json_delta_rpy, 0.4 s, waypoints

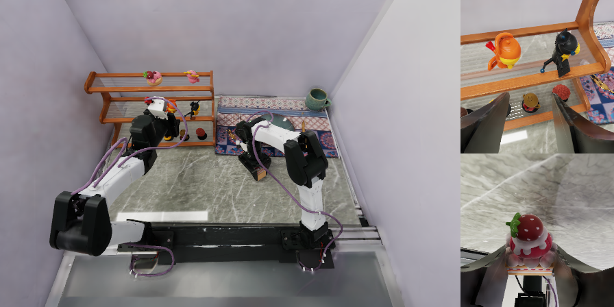R 266 -141 44, -20 -11 -97, 55 -83 -2, 50. L 418 221 227, 96 -23 -16, -23 -97 3, 54. Camera -122 8 859, 52 -2 -86, -2 -100 2

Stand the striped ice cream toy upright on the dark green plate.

{"right": {"position": {"x": -10.4, "y": 6.1, "z": 41.3}, "rotation": {"roll": 7.3, "pitch": -1.9, "yaw": 4.0}, "grip": 0.08}, "left": {"position": {"x": -42.1, "y": -38.9, "z": 4.7}, "rotation": {"roll": -5.5, "pitch": -1.7, "yaw": -14.9}, "grip": 0.61}}
